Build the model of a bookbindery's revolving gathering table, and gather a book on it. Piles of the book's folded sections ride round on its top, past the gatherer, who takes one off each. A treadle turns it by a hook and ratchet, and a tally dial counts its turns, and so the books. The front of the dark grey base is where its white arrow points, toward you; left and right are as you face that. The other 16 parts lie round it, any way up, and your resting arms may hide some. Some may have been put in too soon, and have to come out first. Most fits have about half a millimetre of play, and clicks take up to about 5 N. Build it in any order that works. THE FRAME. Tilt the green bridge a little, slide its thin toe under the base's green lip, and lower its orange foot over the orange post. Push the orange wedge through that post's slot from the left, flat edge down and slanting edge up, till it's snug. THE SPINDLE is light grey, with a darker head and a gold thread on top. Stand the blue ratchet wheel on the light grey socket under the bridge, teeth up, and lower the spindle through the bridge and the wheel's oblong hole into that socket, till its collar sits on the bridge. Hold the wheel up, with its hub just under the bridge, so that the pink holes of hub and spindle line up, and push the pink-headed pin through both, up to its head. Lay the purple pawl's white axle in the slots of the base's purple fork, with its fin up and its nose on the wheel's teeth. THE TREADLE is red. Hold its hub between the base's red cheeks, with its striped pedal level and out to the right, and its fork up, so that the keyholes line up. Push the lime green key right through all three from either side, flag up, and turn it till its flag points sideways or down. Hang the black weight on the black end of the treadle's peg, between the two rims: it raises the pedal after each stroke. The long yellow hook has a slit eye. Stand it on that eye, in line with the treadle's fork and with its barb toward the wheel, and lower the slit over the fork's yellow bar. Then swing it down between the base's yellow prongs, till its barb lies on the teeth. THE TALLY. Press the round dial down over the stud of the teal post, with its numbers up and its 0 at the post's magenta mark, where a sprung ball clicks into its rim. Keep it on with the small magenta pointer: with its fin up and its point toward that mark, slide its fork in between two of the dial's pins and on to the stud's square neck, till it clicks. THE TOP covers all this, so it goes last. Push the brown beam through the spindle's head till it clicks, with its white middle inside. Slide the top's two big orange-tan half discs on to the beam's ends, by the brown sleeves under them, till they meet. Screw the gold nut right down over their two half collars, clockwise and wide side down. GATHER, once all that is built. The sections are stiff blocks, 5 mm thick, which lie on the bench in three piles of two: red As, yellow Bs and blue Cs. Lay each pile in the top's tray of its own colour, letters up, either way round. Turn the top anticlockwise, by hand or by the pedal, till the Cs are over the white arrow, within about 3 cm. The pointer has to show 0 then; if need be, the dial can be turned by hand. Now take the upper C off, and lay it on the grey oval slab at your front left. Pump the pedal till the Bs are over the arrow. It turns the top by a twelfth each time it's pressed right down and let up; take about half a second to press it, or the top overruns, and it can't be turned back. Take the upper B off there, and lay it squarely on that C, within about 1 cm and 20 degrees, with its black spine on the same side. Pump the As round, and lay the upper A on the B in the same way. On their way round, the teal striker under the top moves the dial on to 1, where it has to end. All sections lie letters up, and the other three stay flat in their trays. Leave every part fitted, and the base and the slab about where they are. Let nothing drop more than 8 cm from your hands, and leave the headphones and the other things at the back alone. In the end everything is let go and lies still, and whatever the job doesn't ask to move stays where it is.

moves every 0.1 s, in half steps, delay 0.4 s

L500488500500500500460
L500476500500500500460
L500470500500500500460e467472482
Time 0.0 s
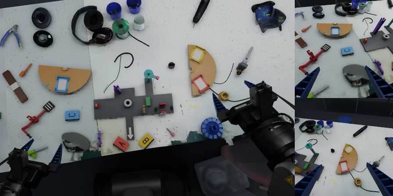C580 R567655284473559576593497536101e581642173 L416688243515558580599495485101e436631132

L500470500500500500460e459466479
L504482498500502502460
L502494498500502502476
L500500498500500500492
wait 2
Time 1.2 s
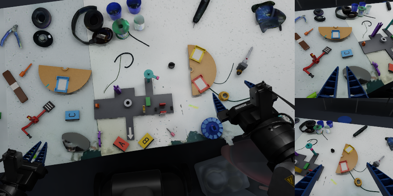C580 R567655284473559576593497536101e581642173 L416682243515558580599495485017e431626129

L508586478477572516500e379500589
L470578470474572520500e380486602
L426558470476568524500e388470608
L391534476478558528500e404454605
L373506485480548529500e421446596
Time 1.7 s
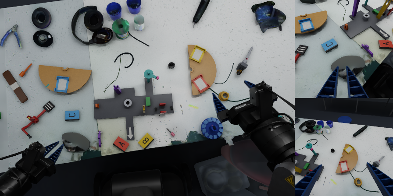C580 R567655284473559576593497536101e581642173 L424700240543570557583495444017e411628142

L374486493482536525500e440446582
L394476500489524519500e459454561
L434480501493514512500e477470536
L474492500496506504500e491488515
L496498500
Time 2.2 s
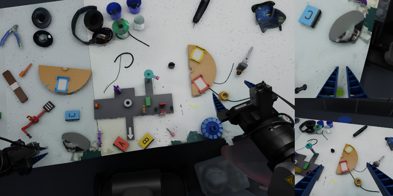C580 R567655284473559576593497536101e581642173 L402710233545588515543494410017e386619166

hold
hold
hold
L504506500
L506514500
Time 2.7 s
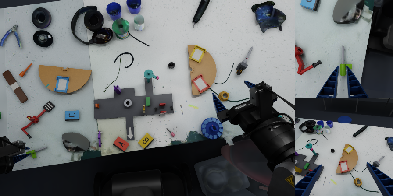C580 R567655284473559576593497536101e581642173 L390707233540592507535492407017e381614174

L506518500498500498500
L506516502
L506512502
L504508500
L502508502e495494510
L502510502e497496512
L502510500498500500500
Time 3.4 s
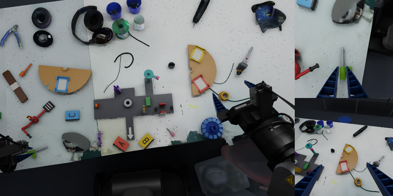C580 R567655284473559576593497536101e581642173 L391710233541591506535491407017e382615175

L504508500
L504508500
L502508500
L502510502500500498500
L502506502
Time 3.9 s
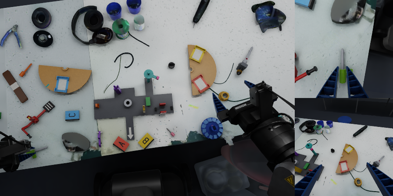C580 R567655284473559576593497536101e581642173 L392712233541591506535490407017e382616176

L504506500
L506508500
L504508500
L502508502
L502508502
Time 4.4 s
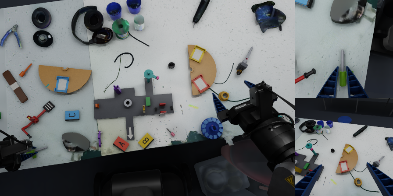C580 R567655284473559576593497536101e581642173 L393714233542591506535490407017e382617177

L504508502
L502506502
hold
Le496494504
Le496492504
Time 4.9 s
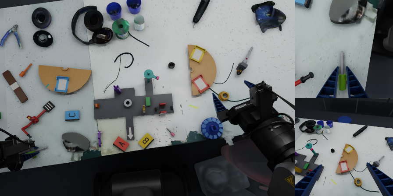C580 R567655284473559576593497536101e581642173 L394716233542591505535489407017e383618177

hold
hold
hold
L500500500500500500484
L500500500500500500484
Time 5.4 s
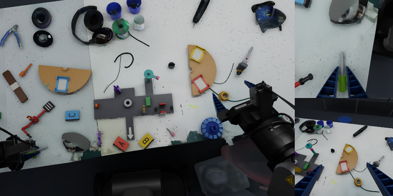C580 R567655284473559576593497536101e581642173 L394716234542591505535490407017e383618178

L500500500500500500494
L500500500500500500495
L500500500500500500495
hold
hold
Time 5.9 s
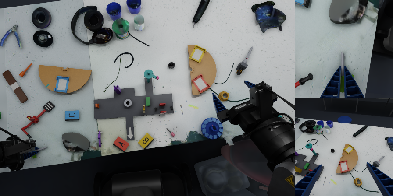C580 R567655284473559576593497536101e581642173 L394716234542591505535490407006e382617178

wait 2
L500488500
L500476500
L500480500
L500480498
L502474498
L500482498
L500494498
hold
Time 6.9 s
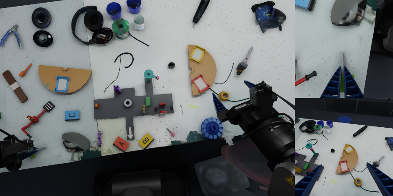C580 R567655284473559576593497536101e581642173 L394713234542591506535490407006e381615177

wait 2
L521498510500496494495e502506502
L573492539506484478495e512524503
L639480578509468457495e524546504
L688454612511454437495e537564509
L713416632508446420495e549576514
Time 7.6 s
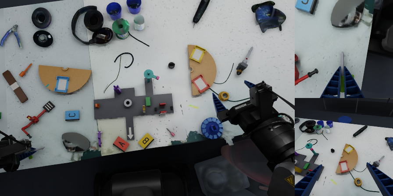C580 R567655284473559576593497536101e581642173 L394710234542591506535490407006e381613176

L717376636501446406495e561580519
L697342635493452399495e568578525
L665324622487460399495e574572528
L627322602485468403495e574562526
L589340577484478413495e566548523
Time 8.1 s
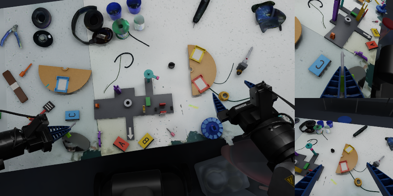C580 R567655284473559576593497536101e581642173 L436697259575557533558467425006e390627178

L554376554487488433495e553534520
L530426530493496461495e533520514
L511470513499498486495e514508505
L502492504
hold
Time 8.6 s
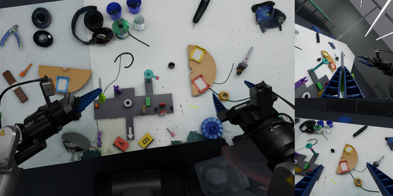C580 R567655284473559576593497536101e581642173 L469657284583496555531421448007e406643184

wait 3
R492498501502498502500e500500502
R467492508504490506500e504500506
R433484515507480513500e505502512
R400472521513472517500e509502519
R374462517516466523500e510502523
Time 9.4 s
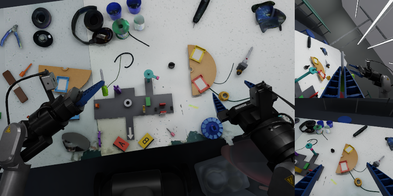C580 R567655284472559576593497536101e581642173 L473648288580484557518415451007e410645186

R355454507518460529500e512502527
R346444499517458535500e512502531
R347436487515460541500e513502537
R351430477513462545500e515500537
R362432468509464547500e515498541
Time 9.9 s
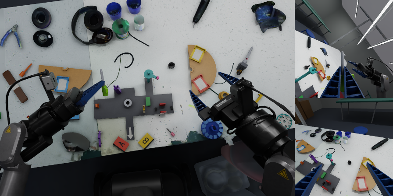C580 R544648288447544572582506557101e583642177 L473648288580484557518415451007e410645186

R378438465501468546500e515498541
R396450466493474544500e515496543
R414464474487482541500e517494541
R427484481479486535500e515492539
R439508487474490528500e515492539
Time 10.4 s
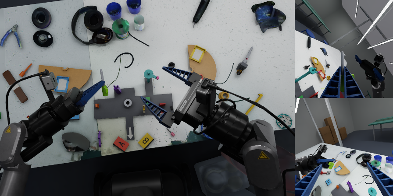C580 R509632283416511554555523581101e586642185 L473648288580484557518415451007e410645186

R450530494470496522500e515490535
R458554497465500511500e514488531
R464570497466502503500e512488531
R472578498468502500500e512490529
R480586497468502496500e510490525
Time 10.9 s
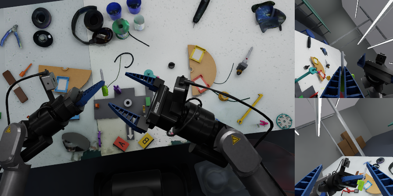C580 R486624278411484542528553580101e590640196 L473648288580484557518415451007e410645186

R488582493473504492500e509490519
R493572491479502490500e507492515
R497556492485502491500e505494512
R498534496490502493500e503496508
R498512498e502498504
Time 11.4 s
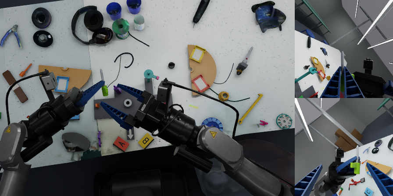C580 R480643278412496548529575560101e593638203 L473648288580484557518415451007e410645186

hold
hold
hold
hold
R500500500500500500460
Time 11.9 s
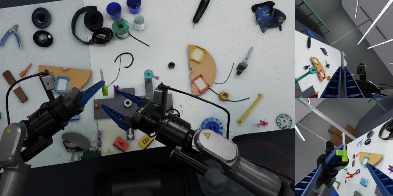C580 R479652276413505549534579551101e594637205 L473648288580484557518415451007e410645186

R500500500500500500460
R500500500500500500460
R500500500500500500460
R500500500500500500469
R500500500500500500485
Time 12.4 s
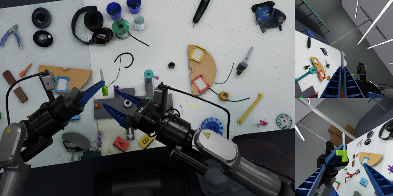C580 R479652276413505549534579551077e594637205 L473648288580484557518415451007e410645186

hold
hold
hold
hold
hold
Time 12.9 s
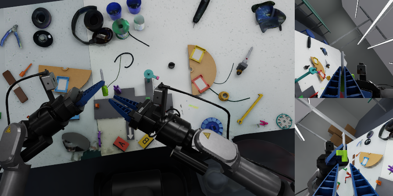C580 R479652276413505549534579552024e594637205 L473648288580484557518415451007e410645186

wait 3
R496500504
R491500507
R489500511
R487500509
R489500507500498502500
R491500507
R491500507
R491498507
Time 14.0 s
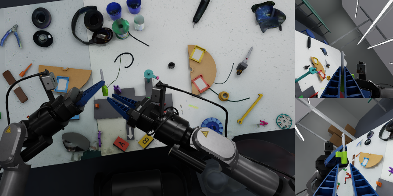C580 R477652278413505549534578552024e593637207 L473648288580484557518415451007e410645186

R494500506
R492500505
R490502505
R490500505
R492500505
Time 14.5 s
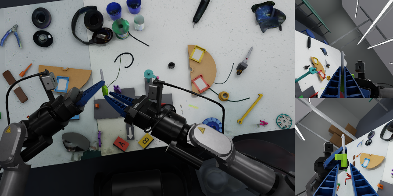C580 R475652279413505549533579552024e592637210 L473648288580484557518415451007e410645186

R492500505
R490500505
R492500503
R494500502
hold
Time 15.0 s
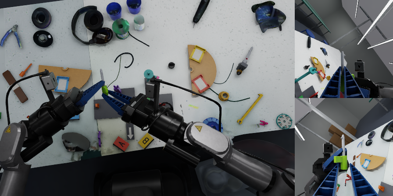C580 R473653281413505549533578552024e590638211 L473648288580484557518415451007e410645186

hold
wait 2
R500500500500500500483
R500500500500500500483
R500500500500500500492
R500500500500500500493
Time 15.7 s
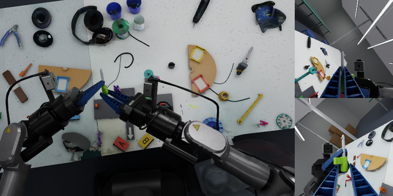C580 R472653281413505549533579552024e589638212 L473648288580484557518415451007e410645186

R500500500500500500493
hold
hold
hold
hold
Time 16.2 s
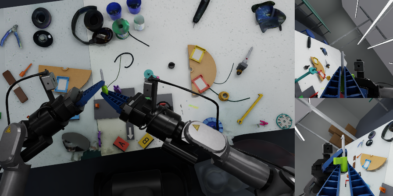C580 R472653281413505549533579552015e589638212 L473648288580483557518415451007e410645186

L500500500500500500514
L500500500500500500508
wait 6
L490502493
L481502485
L475502482
L477502484
L481492489
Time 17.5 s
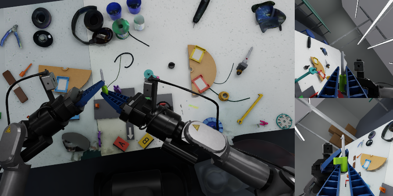C580 R472653281413505549533579552015e589638212 L473648288580483557518415451014e410645185

L483482489
L483476489
L485480491
L485480491
L485480491
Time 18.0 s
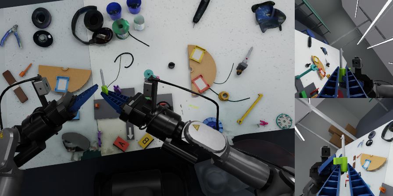C580 R472653281413505549533579552015e589638212 L469648284580483557518415451014e408644182

L485478491
L487480491
L490488495
L496498500
hold
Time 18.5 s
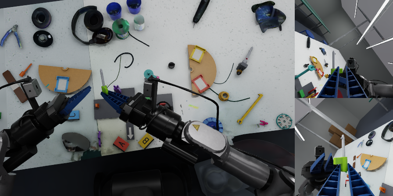C580 R472653281413505549533579552015e589638212 L465642281580483557518415450014e404642179

hold
L490520501499498508500e492494499
L462570499501496534500e474480496
L416636492505496567500e452460492
L363676478507498591500e437440489
L313688458504504607500e431426489
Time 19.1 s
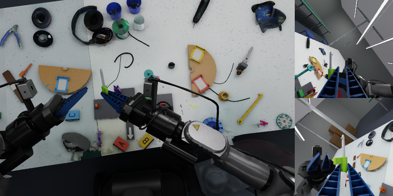C580 R472653281413505549533579552015e589638212 L463640281580484557519415450014e402639177

L274672439502514612500e432416491
L253636428498520606500e440412498
L261592424495522594500e452418500
L302550431491522574500e466434501
L375520455493514544500e482460503
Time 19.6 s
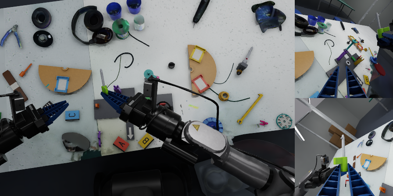C580 R472653281413505549533579552015e589638212 L431678274572539557569453444014e390627175

L449504482497504516500e492484501
L488502493
hold
hold
hold
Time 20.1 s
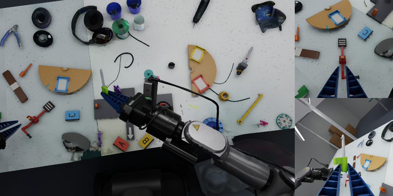C580 R472653281413505549533579552015e589638212 L384695260542579545574499433014e380611175

R506504500e500502494
R520516501496504498490e509498487
R540536499490508493490e520492475
R559554494487512489490e531486466
R575568489483514485490e537482457
R586578478479514482490e542474451
R593586467477514480490e544468447
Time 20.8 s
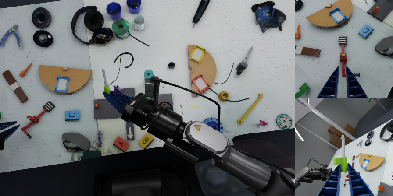C580 R475655281414506550535579550015e591638210 L384695259541579545574499433014e379611175

R596590455476512478490e542464447
R595588441472508476490e542458449
R591582431472506476490e540454451
R584574422471504480490e535454456
R574564419473500480490e531454462
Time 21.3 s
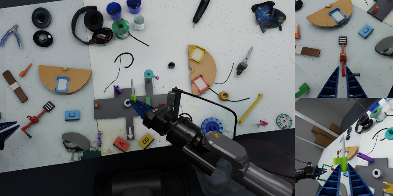C580 R494673277422528557552579532015e600632200 L384696259541579545574499433014e379611175

R562552422475498482490e526458470
R549538431479498486490e520464475
R536528444485498491490e515470483
R523514466490500495490e509482491
R509506485e504492496
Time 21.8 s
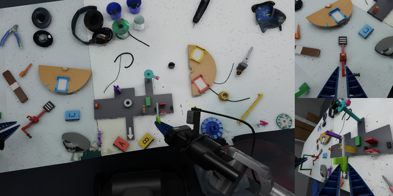C580 R515692259432555549568573512015e609621190 L384696259541579545574499433014e379611175

R502502496
hold
hold
hold
R502516500e498506504
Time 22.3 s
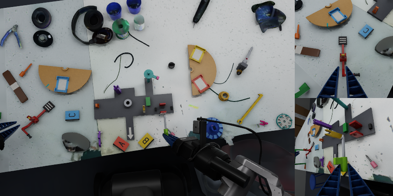C580 R521697249435563543571570506015e611616187 L384696259541579545574499433014e379611175

R502550500e487524507
R500574500e477540510
R498562500e477536508
R496528502e488518505
R496504502
R496498502
hold
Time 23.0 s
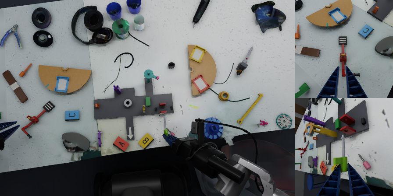C580 R522707249435563542572569506015e609620188 L384696259541579545574499433014e379611175

hold
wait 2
L506510506500500500513
L511518511500500500513
L515518515502500500507
L511516513
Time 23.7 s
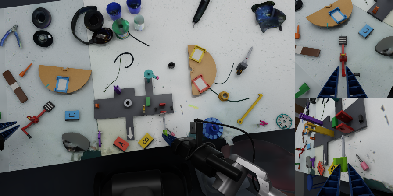C580 R521710249435563542572569506015e608622189 L384696259541579545574499433014e380611175

L509514511
L507512511
L509512511
L509512511
L507510511
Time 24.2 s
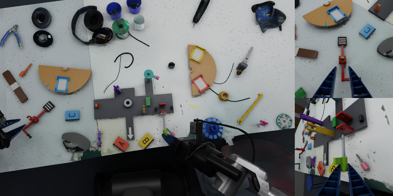C580 R521709249435563543572570506015e608622189 L386700261541580545574500433026e380613177

L505508510
L505508508
L505508508
L505506508
L505504508
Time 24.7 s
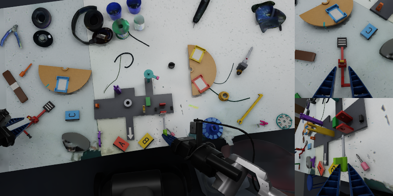C580 R521709249435563543572570506015e608622189 L387703262541580545574500433026e381616179

L505506508
L506506506
L506506506
L505506508
L505506508
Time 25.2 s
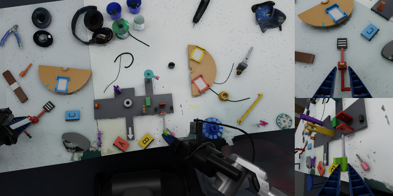C580 R521709249435563543572570506015e608622189 L388705263541580545574500433026e382617180

L503506508
L503506508
L505504508
L506504506
L504502504
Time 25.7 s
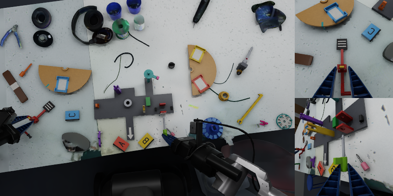C580 R521709249435563543572570506015e608622189 L389706264541580545574500433026e383618181

hold
L502498504
hold
hold
hold
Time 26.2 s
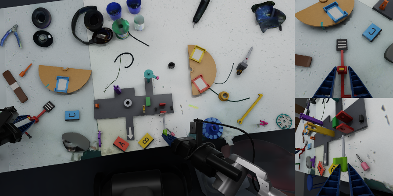C580 R521709249435563543572570506015e608622189 L390707265541580545574500433026e383619182

hold
L500500502500500500482
L500500500500500500482
L500500500500500500491
L500500498500500500491
L500500498500500500491
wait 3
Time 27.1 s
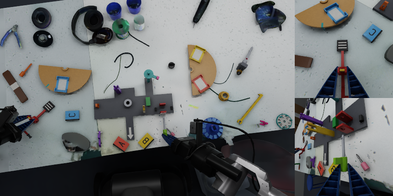C580 R521709249435563543572570506015e608622189 L390707266541579545574500433018e383619182

hold
L498488500
L498476500
L500468502
L502470502
L500474502
L500474502
L500470502
